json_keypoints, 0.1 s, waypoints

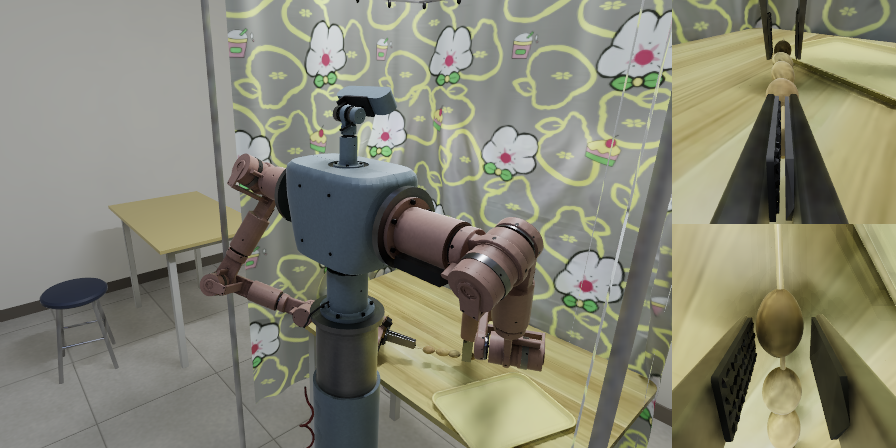R 355 -122 57, -1 1 -100, -83 -56 0, 29. L 264 12 61, 56 -81 -19, -82 -57 0, 1. Camera -629 -745 834, 59 74 -33, 78 -62 0
{"right": {"points": [355.7, -122.7, 177.3, 374.8, -108.3, 57.2, 334.6, -135.7, 57.4]}, "left": {"points": [197.1, 109.4, 84.2, 255.0, 6.3, 61.2, 272.5, 18.3, 61.3]}}

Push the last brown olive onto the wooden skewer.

{"right": {"points": [357.3, -123.2, 177.0, 376.8, -110.1, 56.8, 336.3, -137.7, 57.2]}, "left": {"points": [195.6, 108.4, 84.1, 255.6, 6.5, 61.2, 271.9, 18.1, 61.2]}}
